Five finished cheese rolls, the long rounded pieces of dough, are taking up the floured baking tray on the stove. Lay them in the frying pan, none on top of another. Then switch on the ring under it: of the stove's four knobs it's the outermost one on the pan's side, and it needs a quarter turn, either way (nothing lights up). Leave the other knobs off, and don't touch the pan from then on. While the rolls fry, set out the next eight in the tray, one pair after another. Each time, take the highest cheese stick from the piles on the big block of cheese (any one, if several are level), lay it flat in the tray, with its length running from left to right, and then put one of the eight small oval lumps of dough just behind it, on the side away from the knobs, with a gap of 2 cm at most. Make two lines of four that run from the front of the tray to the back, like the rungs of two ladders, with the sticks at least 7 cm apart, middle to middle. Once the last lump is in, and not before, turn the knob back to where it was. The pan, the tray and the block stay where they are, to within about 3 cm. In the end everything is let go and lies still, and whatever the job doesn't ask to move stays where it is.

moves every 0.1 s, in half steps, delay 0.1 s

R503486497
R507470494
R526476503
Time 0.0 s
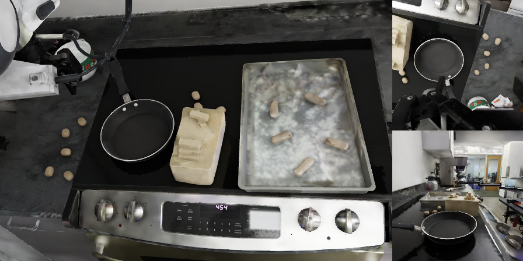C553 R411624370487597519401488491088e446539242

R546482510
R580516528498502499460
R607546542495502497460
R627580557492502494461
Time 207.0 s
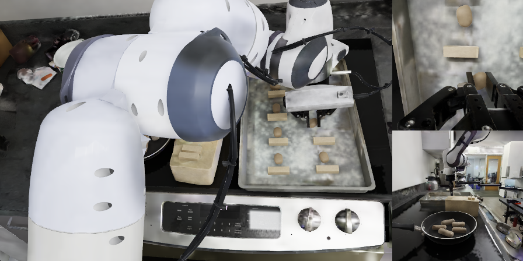C553 R539710399507599491401508509021e474578326

R532520504498498494490
R522520506498498494490
R516518506
R512512499
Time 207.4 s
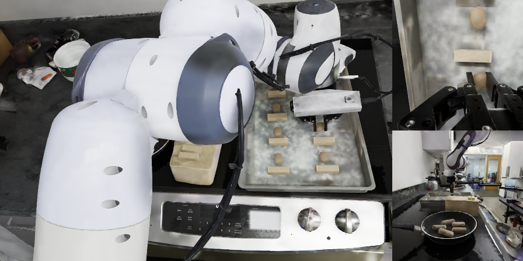C553 R541713399508599491401509509021e476581327

R511506493
R509500495
R509498495
R509496495
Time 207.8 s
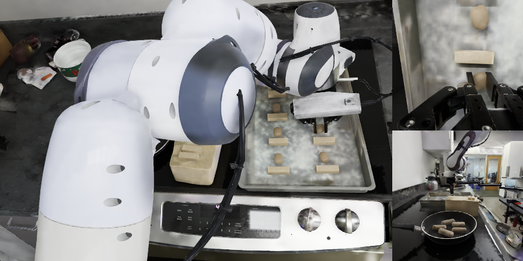C553 R542714399508599491401509509021e476582327

R509496495
R509496494
R509496494
R505498495
R503498497
hold
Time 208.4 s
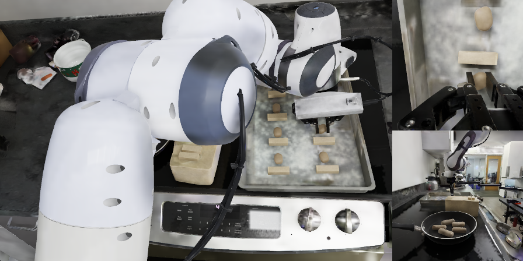C553 R543713398509599490401510508021e476582327

hold
hold
hold
R498498499500500500514
R498498499500500500513
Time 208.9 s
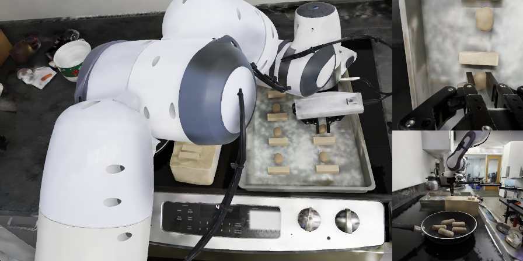C553 R543713398509599490401510508021e476581327

R494482502500500500513
R492464502500500500507
R462440498501502502535
R431418492501504502535
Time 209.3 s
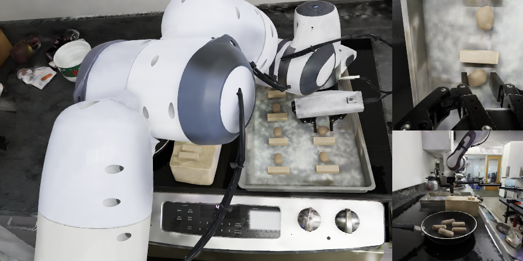C553 R543711399510599491401511507036e474579326

R383412473501508504532
R344412459502510506523
R320424445502512508514
R311434437505512509505
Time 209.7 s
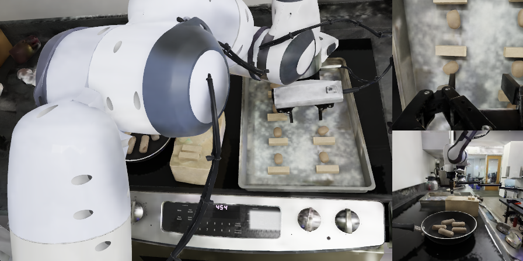C553 R526700399509599492401509510069e467569321

R312442433506514509500
R317446429508514508500
R320446430508516508500
R321444434508516508500
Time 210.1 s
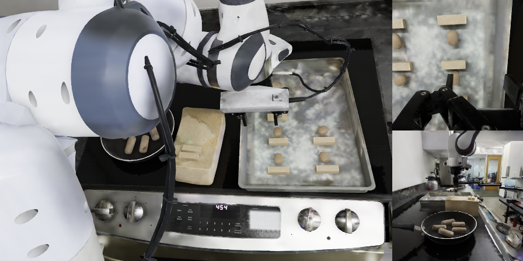C553 R498694392504600495401505515069e457556312

R333448439508514506500
R342452445508512506500
R371464452505510505500
R398474459505508505500
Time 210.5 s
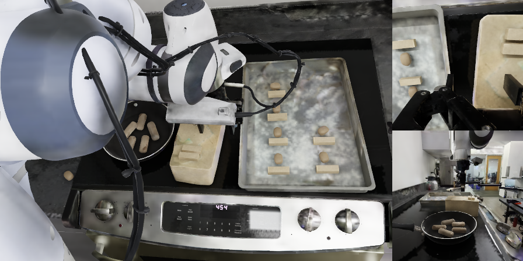C553 R474688386502600498402502520069e451548301

R431488473505506503500
R452500482503506503500
R473514491502506501500
R485526498
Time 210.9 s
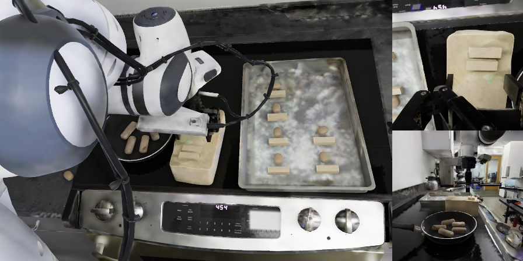C553 R466688383500600499402501521069e449545297

R490526501
R493526504
R492518500
R489508497
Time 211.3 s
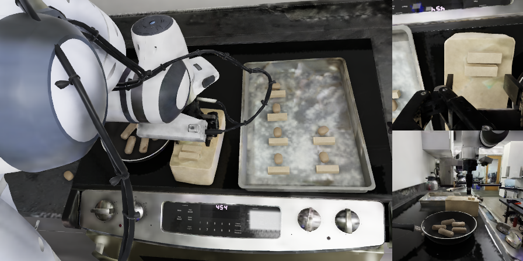C553 R465691382501600499402501521069e448546298

R489502497501506504500
R489500499501506504500
R488498501501506504500
R488498503501506504500
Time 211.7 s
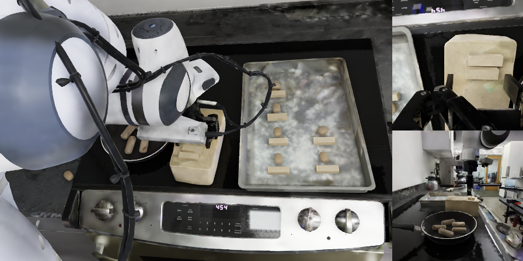C553 R465692381501600499402501521069e448546298

R488498503501506504500
R490498503501506504500
R490498503
R494498502
hold
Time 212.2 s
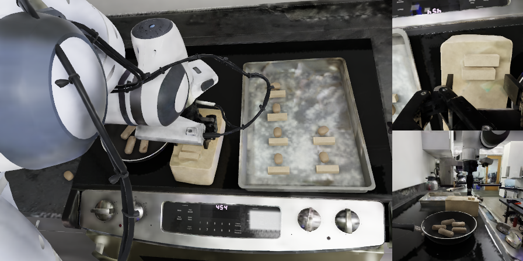C553 R464692382500600499403500523069e448546298

hold
hold
hold
hold
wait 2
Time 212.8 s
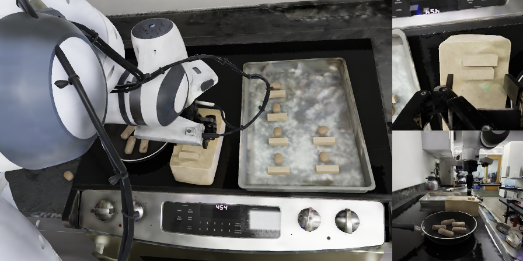C553 R464692382500600500403500524069e448546298

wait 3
R500514500
R502528501
R502534501
R503538503
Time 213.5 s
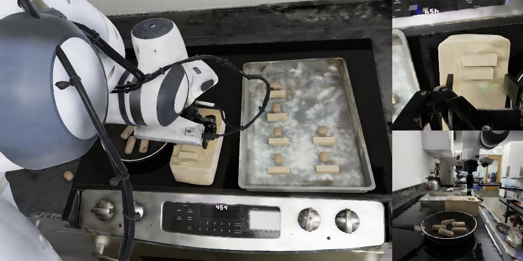C553 R463692382499600500403499525069e448546299

R503532503
R503524503
R505518505
R505514505
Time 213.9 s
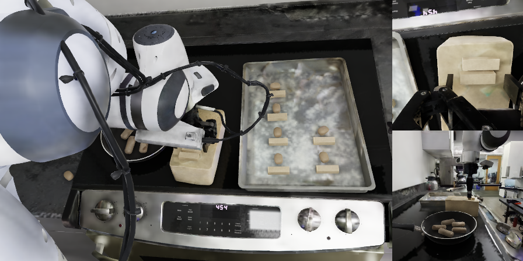C553 R463695381499600500403500525069e448547301

R505512505
R503512505
R503512505499498498460
R503510505499498498460
R502506506500498500460
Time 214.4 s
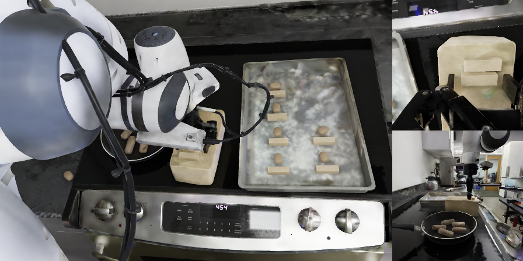C553 R464696381500600500403500525057e448548301

R502502506500498500460
R500498506500500500460
R501496504500500500460
R501482502500500500460
